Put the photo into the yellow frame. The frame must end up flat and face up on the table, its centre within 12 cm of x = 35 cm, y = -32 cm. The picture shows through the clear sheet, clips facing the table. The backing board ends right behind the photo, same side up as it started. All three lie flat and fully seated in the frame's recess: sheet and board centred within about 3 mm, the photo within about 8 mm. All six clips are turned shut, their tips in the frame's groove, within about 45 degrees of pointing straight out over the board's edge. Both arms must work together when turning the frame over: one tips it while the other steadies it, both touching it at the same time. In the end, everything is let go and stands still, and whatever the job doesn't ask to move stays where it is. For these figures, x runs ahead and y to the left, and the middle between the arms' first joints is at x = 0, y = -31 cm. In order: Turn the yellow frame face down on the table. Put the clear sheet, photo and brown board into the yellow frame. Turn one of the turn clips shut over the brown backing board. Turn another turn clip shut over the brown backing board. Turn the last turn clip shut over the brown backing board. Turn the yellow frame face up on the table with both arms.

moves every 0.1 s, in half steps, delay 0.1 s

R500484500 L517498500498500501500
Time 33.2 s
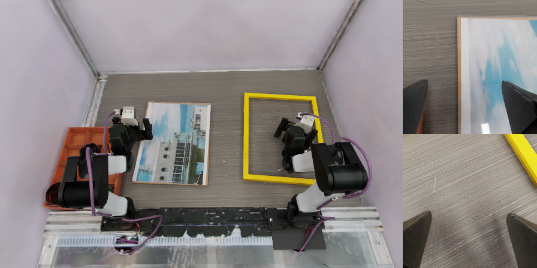C560 R594728381541533585590503456088 L431719387511529595599496489089

R500468500 L533496497496500501500
R500442500501500504500 L559492498492500501494
R500414506507500506500 L573482499490498502494
R500406511507498508500 L572470504492492501495
R500412511508498516500 L574462512494490500495
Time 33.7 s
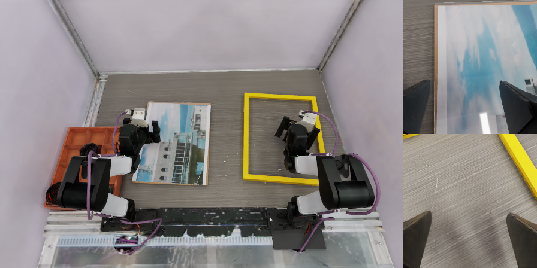C560 R594721380540533585590503456088 L442721384516536592599497484083

R501430504505498524500 L569464511494486500495
R499438498505496528500 L570470509492486501500
R496454500503496525500 L542474509494486500500
R493448503507494528500 L545480510492486501495
R491444506510494530500 L550488508489486500495
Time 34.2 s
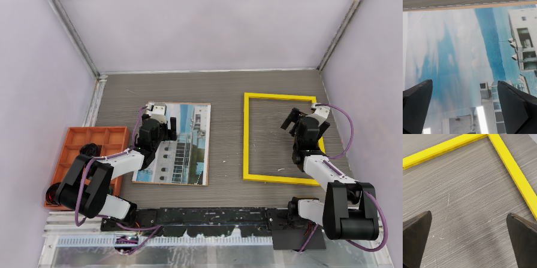C560 R595709379536534587589515457088 L459717384516541590599498483078

R495432504512494536500 L570490509487486501500
R494434507513496527500 L557488508491490499500
R490430508516494528494 L552490507492488501500
R490432506514494531494 L553494505492486501500
R493426505516494535495 L572494508490488502500
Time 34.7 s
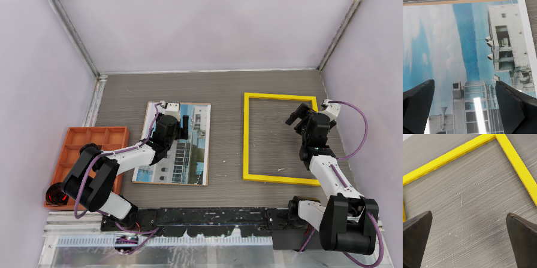C560 R595702379530536588586530459085 L471718383514548587599499485074

R496430506516496528500 L559490507494490500500
R490424506517494528500 L555490508494488500492
R489426504516492530500 L556492506492488501492
R493416503516492535500 L574492507490488502494
R493424505517494528500 L560492504494492500500
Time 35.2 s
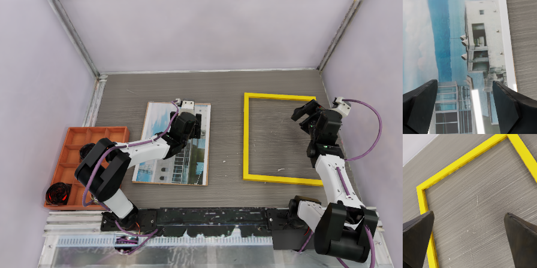C560 R596694378523536590580546461083 L484718383513554584599499485067

R491420504517494528495 L556494501492490501495
R487424501516492530495 L555496502491488504495
R492414501518492534500 L574494507491488504500
R494420502517494526500 L558492505494490502500
R489418500519494527500 L555496498493490503495
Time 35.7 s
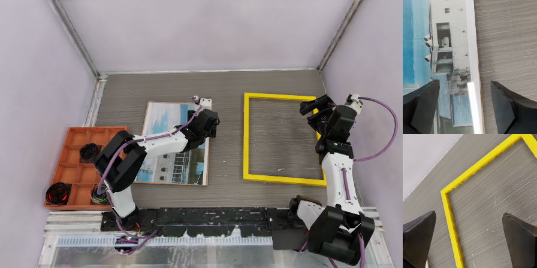C560 R597685378516534593571562465079 L500719383513559580599499485062

R487418499518492529500 L551496499491490504495
R490410497520492533500 L571492506489488504500
R494418500519494525500 L555492504493490503500
R489418500519492525495 L556498495491492506495
R488420498517492528495 L552502495490492506495
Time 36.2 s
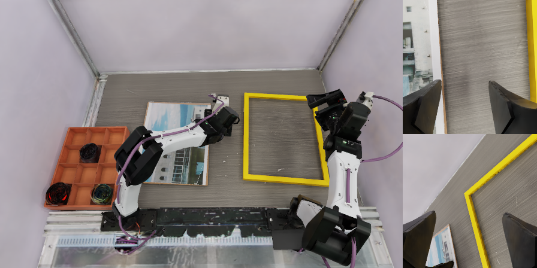C560 R597676378510530595560574471078 L514720382512564576599498485057

R492408497519492531500 L571498500490490506500
R493418498516494524500 L549496504493490505500
R490420497517492526500 L550498495491492506495
R490424497516492528500 L548500492490492508495
R494418496518492534500 L570496498490492506500
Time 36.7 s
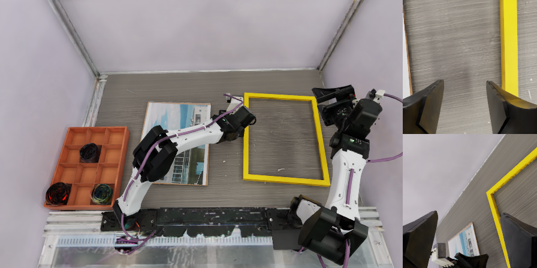C560 R596667377504524597548585477074 L527721381511569571599499486050

R495426498514494525500 L549498500492492507500
R493418498516492530500 L545512489488494509500
R493408498518492536500 L542524486487494511500
R495416498517492532500 L540516493490494508500
R496406495518492536494 L522526491492494507500
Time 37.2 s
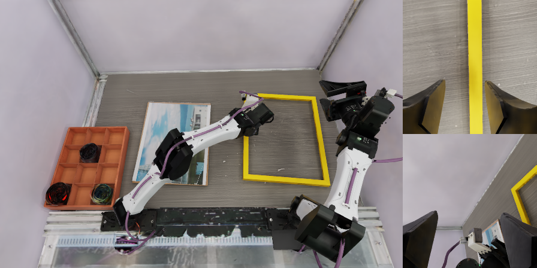C560 R597657377499518598532593483074 L542722383510572568599498487049

R491402495520490535494 L498530484491496510500
R494406496521492531495 L491518488494496507500
R494408496522492528500 L497504497
R494416496520492524500 L498496501
R497420497519494520500 L500492500
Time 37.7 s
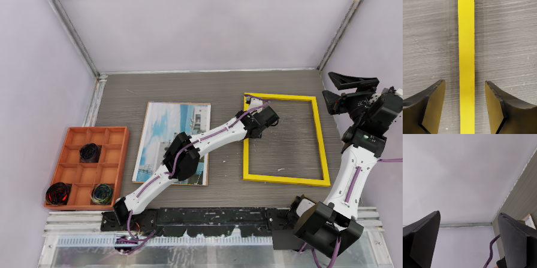C560 R597647376494511599511599490068 L544727381506575565599502488049

R497424497517494515500 L500494500
R497430497517496510500 L500492500
R499438496516496507500 L500492500
R499442496516496507500 L501492502
R499444496514496507500 L501496502
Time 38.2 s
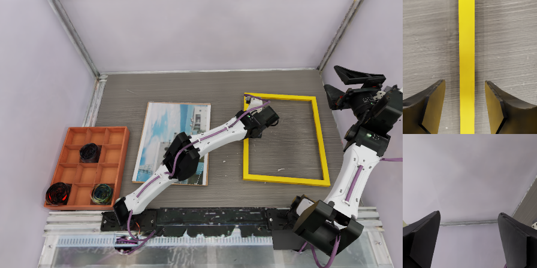C560 R597641376491506599500600494068 L544726381506575565599501489049

R499442496515496505500
R498444494514498503500 L497504499
R498448494513498499500 L497504499
R498456494512498497500
R499458496511498496500
